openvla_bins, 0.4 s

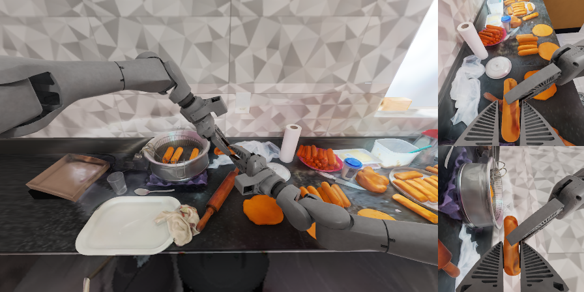R 53 21 703, -50 -44 74, 0 -86 -51, 34. L 33 8 703, 55 62 56, 5 65 -76, 43. Base. Camera 620, 0 -84 -55

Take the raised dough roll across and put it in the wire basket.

128 128 128 128 128 128 65 129 129 128 127 128 127 63 128 128 128
